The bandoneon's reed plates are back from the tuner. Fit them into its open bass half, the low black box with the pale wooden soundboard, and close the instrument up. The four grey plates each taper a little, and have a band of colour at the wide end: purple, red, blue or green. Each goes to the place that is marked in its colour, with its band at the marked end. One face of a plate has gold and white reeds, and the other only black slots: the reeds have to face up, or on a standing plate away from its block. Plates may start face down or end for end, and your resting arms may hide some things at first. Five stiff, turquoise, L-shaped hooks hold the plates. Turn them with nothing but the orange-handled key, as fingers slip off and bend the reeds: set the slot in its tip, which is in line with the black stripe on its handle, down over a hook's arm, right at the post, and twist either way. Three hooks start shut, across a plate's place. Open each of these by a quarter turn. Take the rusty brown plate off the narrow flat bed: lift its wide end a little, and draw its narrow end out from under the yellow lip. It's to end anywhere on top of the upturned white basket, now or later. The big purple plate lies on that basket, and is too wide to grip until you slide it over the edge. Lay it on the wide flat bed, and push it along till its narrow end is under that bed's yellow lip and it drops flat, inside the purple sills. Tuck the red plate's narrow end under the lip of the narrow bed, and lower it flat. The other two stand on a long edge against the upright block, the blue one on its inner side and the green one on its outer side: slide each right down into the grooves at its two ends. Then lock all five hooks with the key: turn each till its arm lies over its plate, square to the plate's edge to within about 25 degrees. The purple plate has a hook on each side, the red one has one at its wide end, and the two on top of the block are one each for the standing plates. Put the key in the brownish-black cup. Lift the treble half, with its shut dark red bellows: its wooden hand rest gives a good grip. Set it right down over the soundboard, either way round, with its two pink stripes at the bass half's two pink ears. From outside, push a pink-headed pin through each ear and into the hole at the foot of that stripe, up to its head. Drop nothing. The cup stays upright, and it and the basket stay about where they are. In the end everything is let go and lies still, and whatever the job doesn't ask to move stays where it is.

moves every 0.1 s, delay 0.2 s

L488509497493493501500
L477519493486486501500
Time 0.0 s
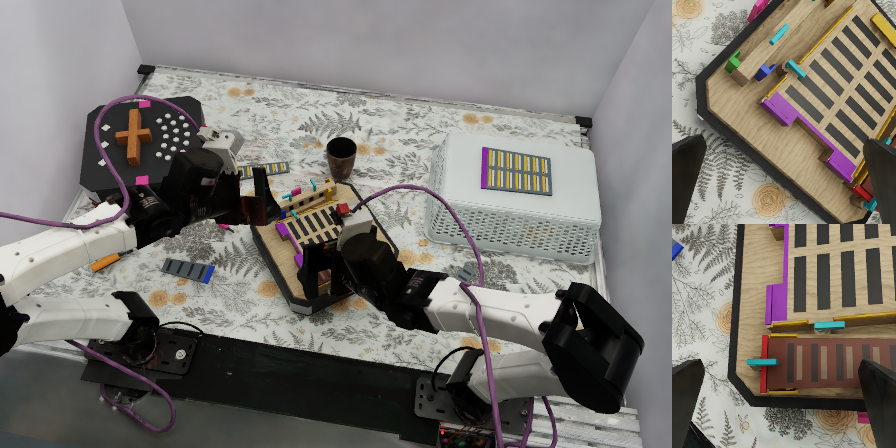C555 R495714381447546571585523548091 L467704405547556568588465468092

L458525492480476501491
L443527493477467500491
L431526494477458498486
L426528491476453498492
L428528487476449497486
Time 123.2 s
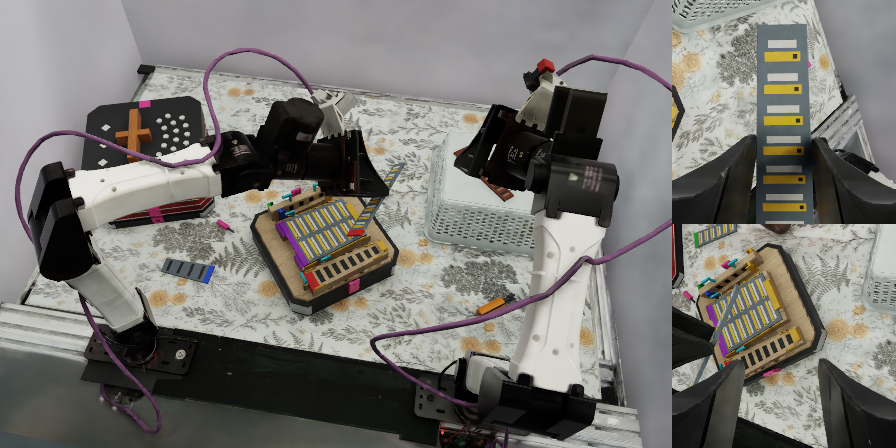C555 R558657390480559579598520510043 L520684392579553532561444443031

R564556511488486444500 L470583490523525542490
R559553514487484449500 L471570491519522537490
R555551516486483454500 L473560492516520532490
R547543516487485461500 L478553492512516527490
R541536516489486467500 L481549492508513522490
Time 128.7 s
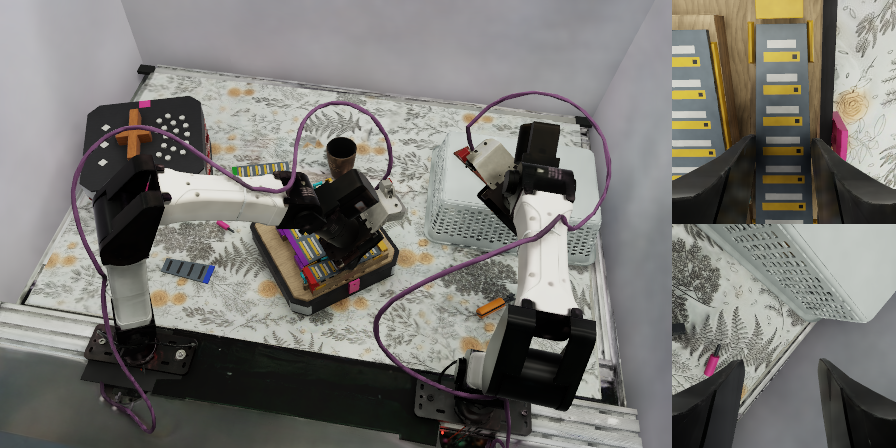C555 R587695396521582553569450551043 L510724388544586526548502412031

L504503503
L504502502
L503502502
L503501502
L503500502
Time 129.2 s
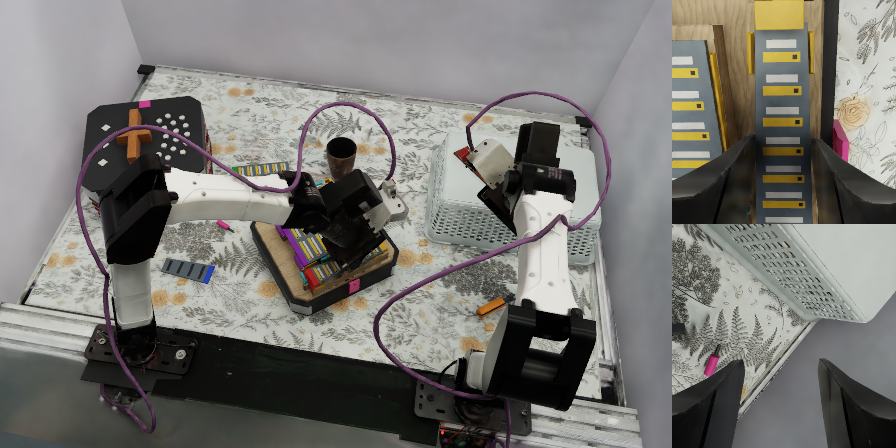C555 R587695396521582553569450551043 L511725389544586526548502412031

L502500502
L502500501
L502500501
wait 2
L501499501501501500514
L501500501500501500509
L501499500500501500508
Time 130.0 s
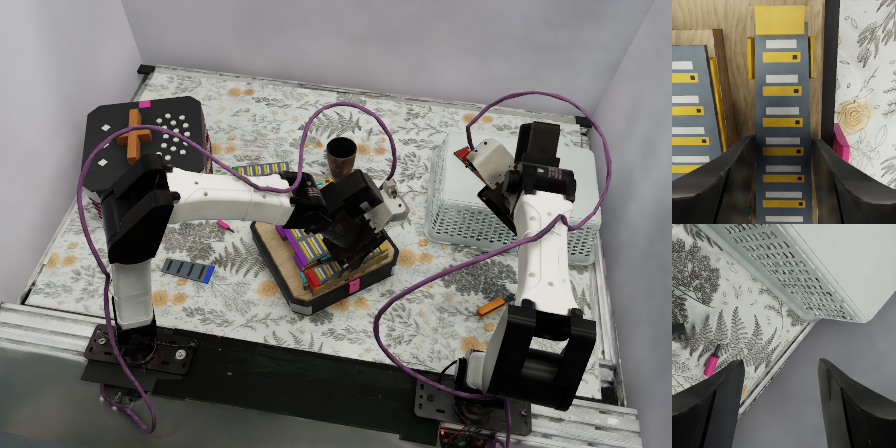C555 R587695396521582553569450551043 L512725389544586526548502412036

hold
L500498500
L500498500
L500495500
L500492500
L499481500
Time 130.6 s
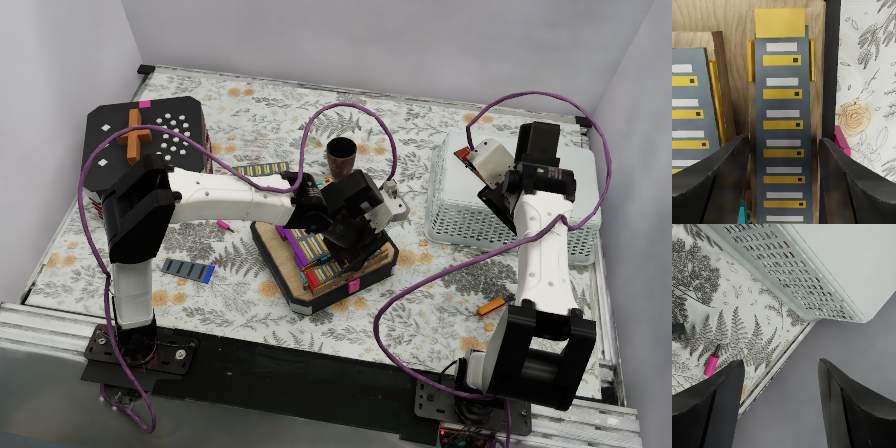C555 R587695396521582553569450551043 L512725389545586526547502412039

L497473499
L495471498
L493472497
L490482496
L489490496
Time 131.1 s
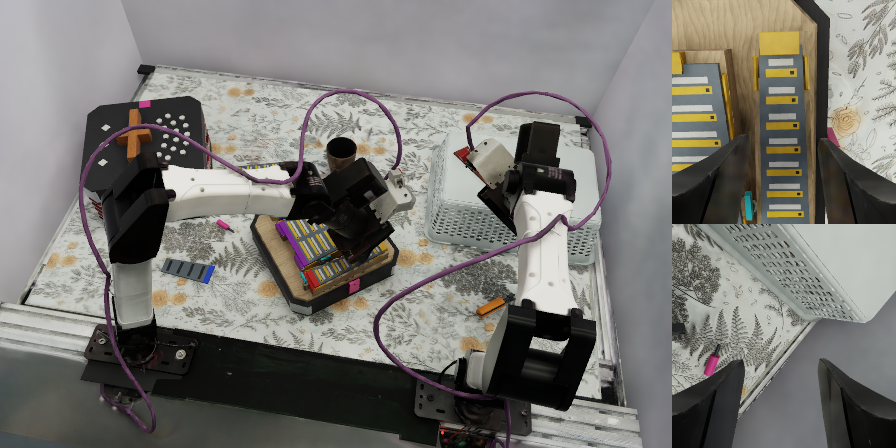C555 R587695396521582553569450551043 L514717390546585526547502412039

L490494496
L491494496
L493493497
L494493497
L495492498
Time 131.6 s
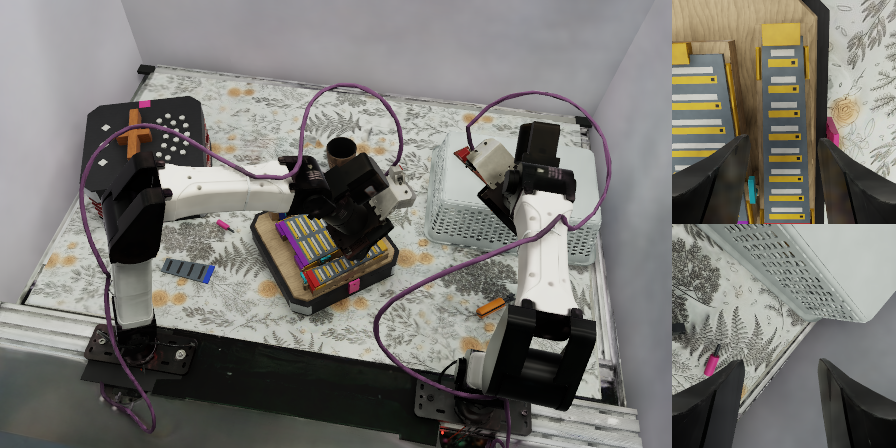C555 R587695396521582553569450551043 L513717390544586526547502412039

L497492498
L498493499
L500496499
hold
L501502500
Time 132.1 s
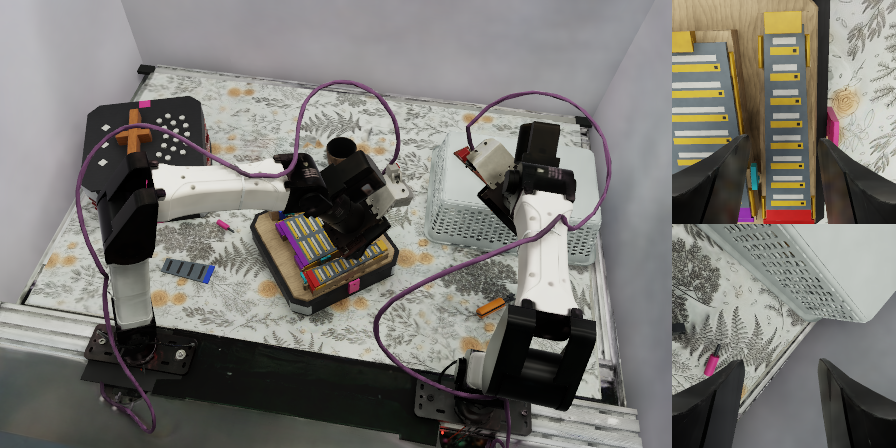C555 R587695396521582553569450551043 L512714389545586526547502412039

L500503500
L501503500
L501502500
L501502500
L500503500
L501502500
L501502500
L501502500
L491501502499499503500
L482500503498499506500
L470490514498498507500
L461479524498496507500
L455464538499496505508
L451453545501496502508
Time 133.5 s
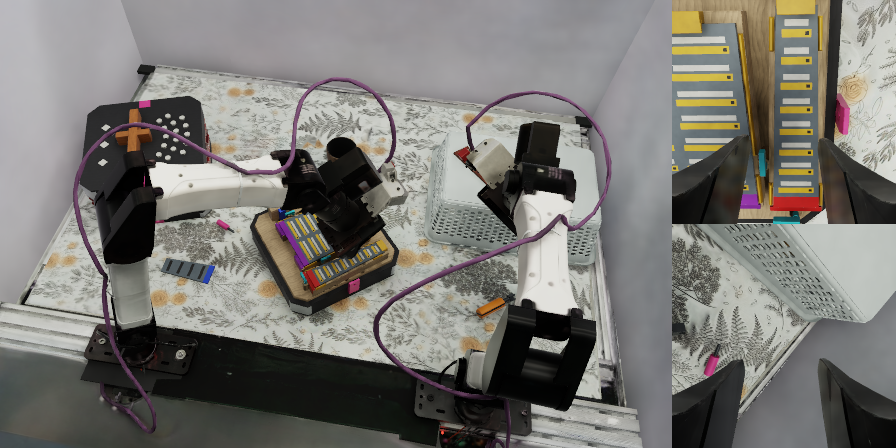C555 R587695396521582553569450551043 L506714392539589524550502413039

L450453550502501501511
L450459551502505501505
L452477556502511502509
L455493560502515502506
L460515561501520503508
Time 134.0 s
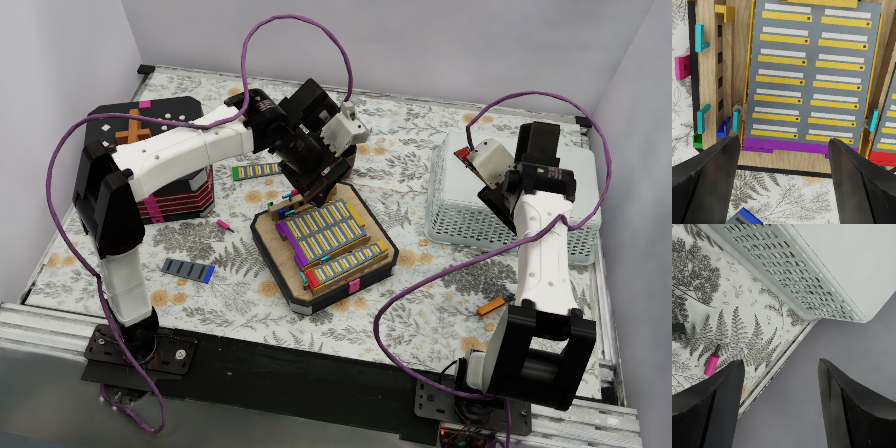C555 R587695396521582553569450551043 L489698415538588530556503417052

L466533561500523503500
L473549556498526503500
L478554554498527501500
L482550551500525498500
L485546550501523495500
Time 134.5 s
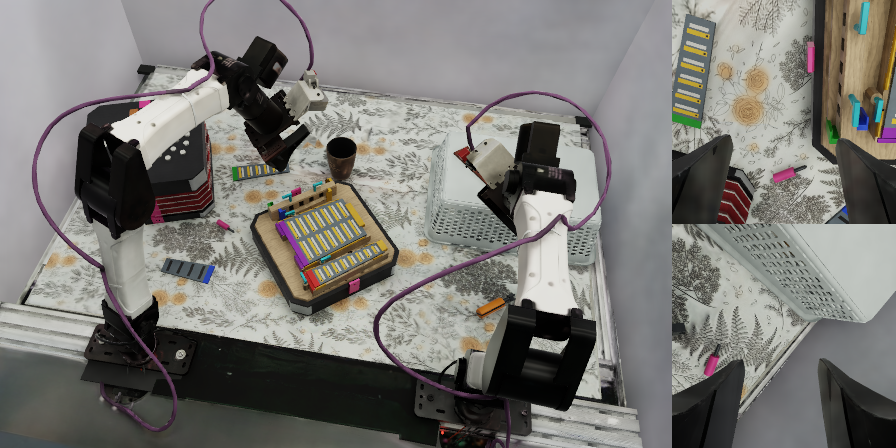C555 R587695396521582553569450551043 L471708439539590522543503410060

L488538542502520494500
L492533536502518494500
L494528528502514495500
L495524523501511495500
L496519517500509496500
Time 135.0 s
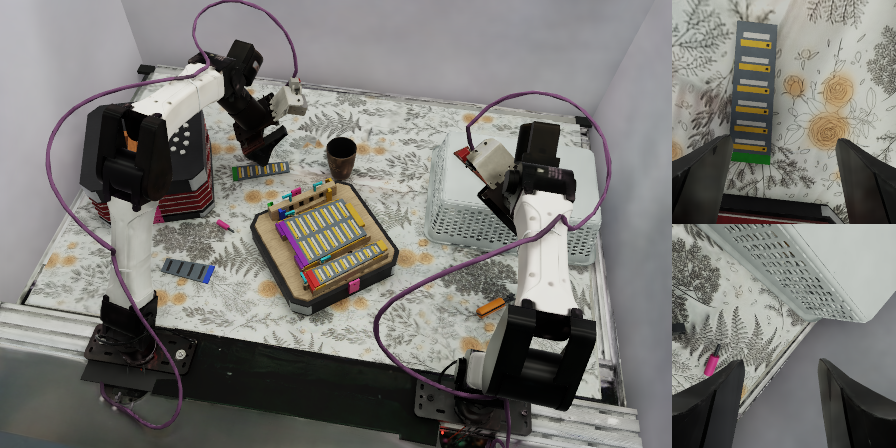C555 R587695396521582553569450551043 L462724457544588514527502404060

L497516513500508496500
L500511507500507497500
L503508501499506497500
L505506499499505497500
L505506498498504497500
